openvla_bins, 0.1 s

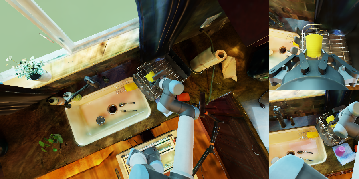R 153 -71 877, -25 -22 94, 83 -56 9, 54. Camera 1032, 0 -14 -99

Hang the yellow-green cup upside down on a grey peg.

124 130 122 133 143 110 42
